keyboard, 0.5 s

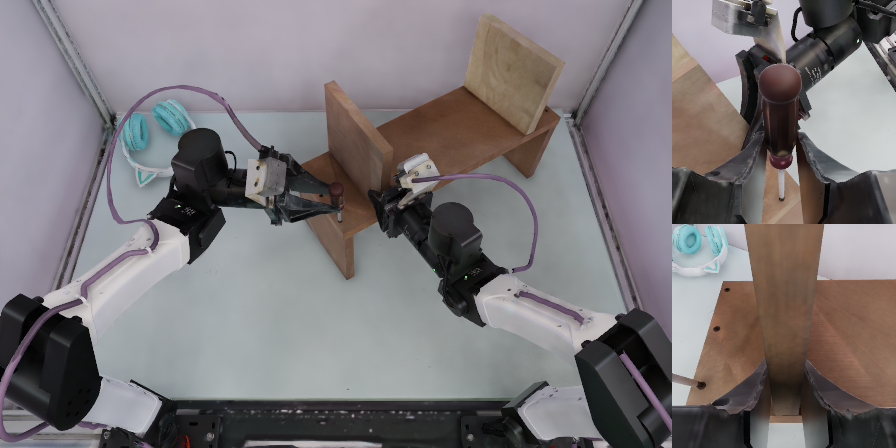R 56 721 528, -53 2 85, 85 -1 53, 19. L -20 636 453, 100 0 -7, -7 33 -94, 22. Camera 949, -2 84 54, 100 2 0

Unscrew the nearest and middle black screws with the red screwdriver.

R> d1 x19 L> d2 r1 w22 k10 e1 j1 x22
